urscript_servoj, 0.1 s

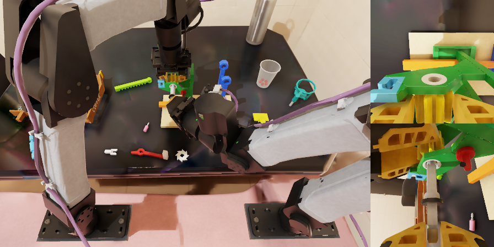R joints 54 85 23 46 17 78, 265 39 135, 77 58 -27, -3 -39 -92, 9. L joints -31 116 106 -72 -4 -31, 363 41 143, 16 -1 -99, 0 -100 1, 30. Camera -81 11 547, 57 -1 -82, -1 -100 0
servoj([0.9469, 1.4786, 0.4059, 0.7961, 0.2914, 1.3539]) # right
rq_move(231) # right
servoj([-0.5471, 2.0159, 1.8421, -1.2526, -0.0726, -0.5415]) # left
rq_move(172) # left

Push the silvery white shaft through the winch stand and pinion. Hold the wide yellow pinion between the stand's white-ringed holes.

servoj([0.9193, 1.5018, 0.4230, 0.8099, 0.2693, 1.3454]) # right
rq_move(255) # right
servoj([-0.5471, 2.0158, 1.8421, -1.2526, -0.0716, -0.5415]) # left
rq_move(255) # left
